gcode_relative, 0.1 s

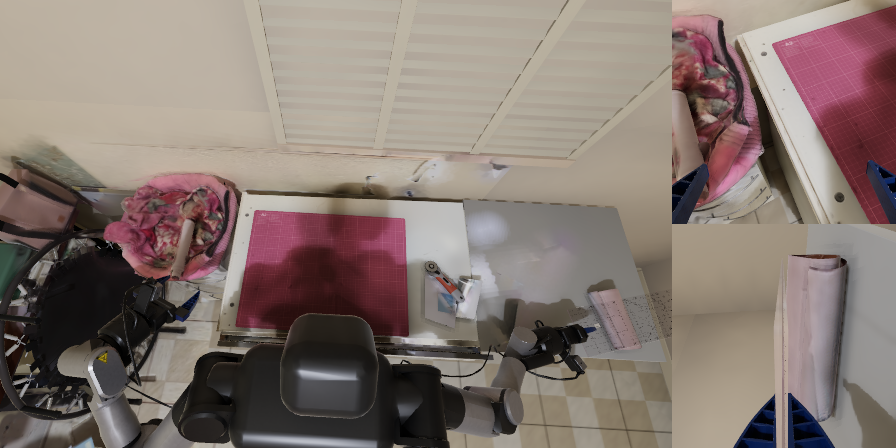R 210 -879 69, 24 -96 -15, -2 15 -99, 4. L 244 416 229, 75 -31 -59, -38 -93 1, 102. Camera 54 -29 1178, 40 1 -92, 5 -100 1

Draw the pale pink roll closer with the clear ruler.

T1 G91 G1 X-1.5 Y5.9 Z0.1 A0.0 B0.0 C0.0 S0.0
T2 G91 G1 X0.0 Y0.0 Z0.0 A0.0 B0.0 C0.0 S102.2
